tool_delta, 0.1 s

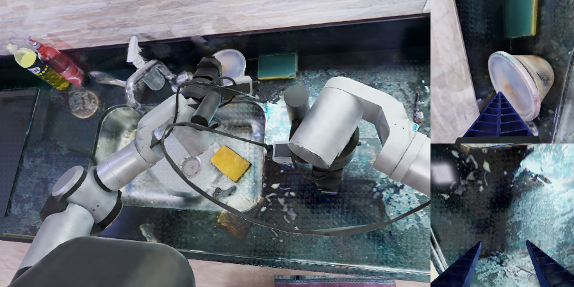R 44 755 189, -4 100 0, 15 0 99, 75. L -201 752 482, 16 59 79, -11 81 -58, 0. Camera 1005, -26 91 32, 96 27 0

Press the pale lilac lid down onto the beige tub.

R500500500500500500499 L502509505499500500501
